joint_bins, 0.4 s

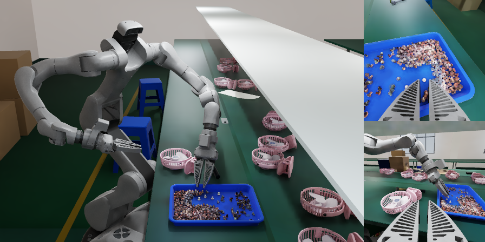R joints -134 -33 42 -125 41 21 48, 262 -262 190, 68 67 -30, 71 -71 -1, 19. L joints -1 17 64 -88 -33 58 -25, 540 -182 63, 19 -59 -79, -95 -31 0, 19. Base. Camera 1234 -1353 847, -53 78 -34, 83 56 0

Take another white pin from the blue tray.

128 128 128 128 128 128 128 44 128 126 129 132 131 128 128 45 128 128 128
